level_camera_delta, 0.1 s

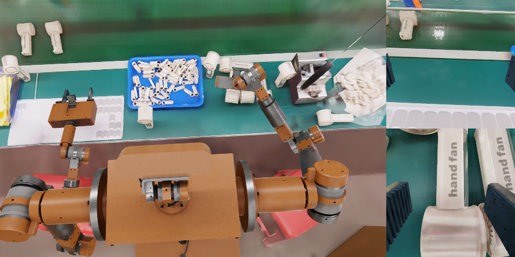R 173 1175 562, 4 91 42, 99 1 -12, 57. L -459 1108 493, -6 35 94, 100 -3 7, 88. Camera 1253, 0 96 29, 100 0 0

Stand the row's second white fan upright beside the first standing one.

R501522510500500500495 L501502499500500500500
